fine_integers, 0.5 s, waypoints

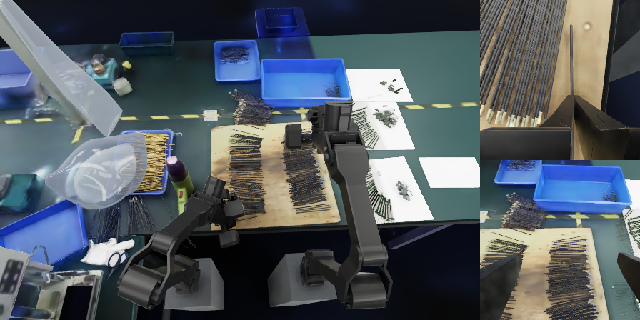R 355 -201 301, 78 -2 -62, -2 -100 2, 86. L 186 39 21, 10 -49 -87, -98 -18 -1, 0. Camera -97 31 910, 51 -2 -86, -5 -100 -1
35530,-20129,30064,28076,-96,13565,8578,18565,3875,2052,21095,-17707,5742,0

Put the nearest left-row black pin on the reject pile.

35529,-20129,30067,28069,-95,13579,8600,18496,3937,4802,21131,-17705,5720,0
